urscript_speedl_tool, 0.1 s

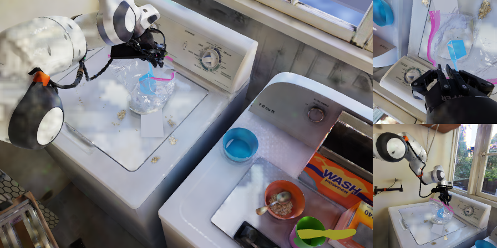R -102 796 773, 34 94 6, -91 32 27, 22. Camera 934, 0 84 54, 100 0 0

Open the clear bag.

speedl(in_tool([-0.025, 0.017, -0.004, -0.04, 0.00, -0.04]), a=5)
rq_move(191)
